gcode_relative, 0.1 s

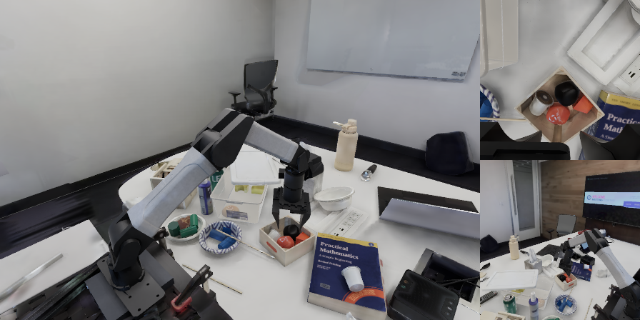R 454 -118 105, 12 13 -98, 57 -82 -4, 64. Camera -105 -469 663, 63 63 -44, 69 -72 -4

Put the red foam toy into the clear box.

G91 G1 X-0.1 Y-0.3 Z-1.2 A0.0 B0.0 C0.0 S63.9
